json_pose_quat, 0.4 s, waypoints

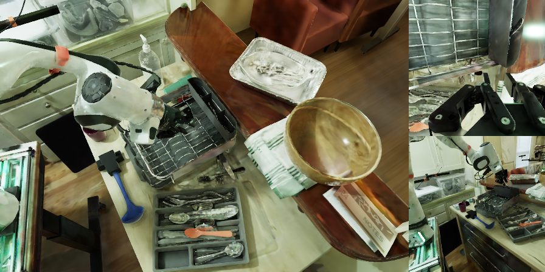R 699 29 267, 54 12 -83, 80 22 55, 28. Camera 636 -406 960, 13 49 -86, 97 -25 1
{"arm": {"position": [0.699, 0.029, 0.267], "rotation": [0.185, 0.585, 0.758, 0.223], "gripper": 0.028}}

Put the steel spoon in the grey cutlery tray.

{"arm": {"position": [0.788, 0.129, 0.230], "rotation": [0.080, 0.636, 0.715, 0.279], "gripper": 0.027}}
